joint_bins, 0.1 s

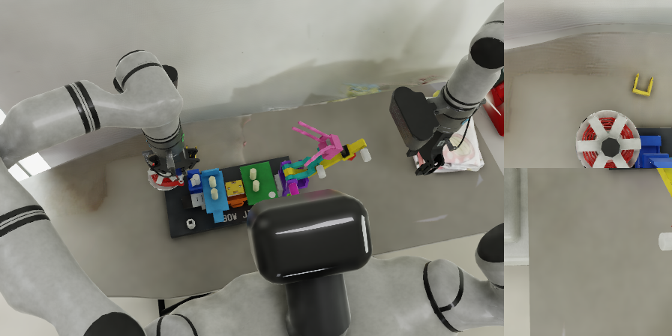R joints 42 45 -116 -101 98 91 -52, 281 -317 133, 0 -1 -100, 100 2 0, 37. L joints -83 -61 145 96 85 78 -250, 356 148 131, 17 0 -98, 2 -100 0, 13. Camera -61 85 870, 47 -9 -88, -20 -98 0

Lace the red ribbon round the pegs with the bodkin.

128 128 128 128 128 128 128 145 128 128 128 129 128 128 128 0
